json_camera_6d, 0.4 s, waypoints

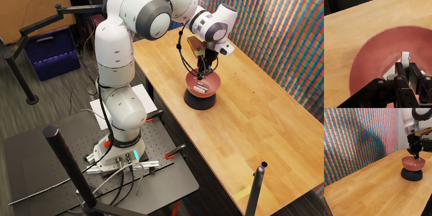R 176 -147 1282, -25 71 66, -22 -71 67, 9. Camera 1079, 0 -62 -79
{"arm": {"position": [0.176, -0.147, 1.282], "rotation": [-0.945, -0.021, -0.326, -0.216, -0.708, 0.672], "gripper": 0.009}}

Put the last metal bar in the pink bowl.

{"arm": {"position": [0.196, -0.131, 1.317], "rotation": [-0.941, 0.006, -0.338, -0.244, -0.705, 0.665], "gripper": 0.000}}
